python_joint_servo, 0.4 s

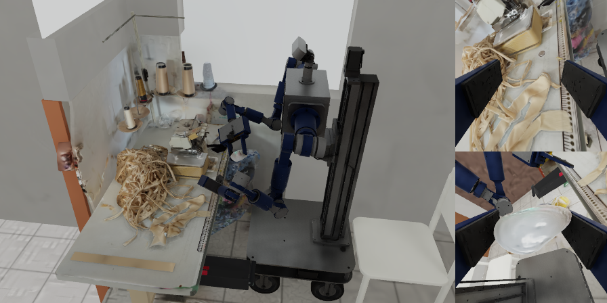R joints -78 116 80 -97 43 109 -30, 276 116 180, -26 85 -45, 79 -8 -61, 67. L joints -95 -94 61 -133 -63 113 90, 379 295 137, 43 -75 -50, -82 -10 -56, 68. Camera 113 1616 1232, 12 -82 -56, -99 -14 0
right.servo_j([-1.360, 2.029, 1.392, -1.691, 0.752, 1.896, -0.526])
right.gripper.move(0.067)
left.servo_j([-1.659, -1.634, 1.066, -2.317, -1.097, 1.979, 1.576])
left.gripper.move(0.068)

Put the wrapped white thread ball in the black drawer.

right.gripper.move(0.027)
left.servo_j([-1.642, -1.635, 1.367, -2.334, -1.393, 1.997, 1.873])
